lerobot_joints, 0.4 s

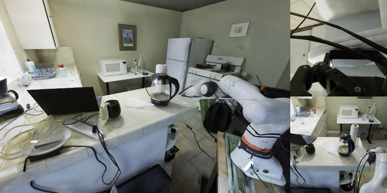R joints -48 79 5 -65 68 126 -136, 621 -377 11, 64 49 -59, -61 80 0, 84. Camera 269 674 771, 46 -79 -42, -86 -51 1
{"j1.pos": -47.6, "j2.pos": 79.2, "j3.pos": 4.7, "j4.pos": -65.1, "j5.pos": 67.8, "j6.pos": 125.7, "j7.pos": -135.6, "grip.pos": 95}

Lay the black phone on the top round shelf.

{"j1.pos": -47.6, "j2.pos": 79.2, "j3.pos": 4.7, "j4.pos": -65.1, "j5.pos": 67.5, "j6.pos": 125.7, "j7.pos": -135.3, "grip.pos": 54}
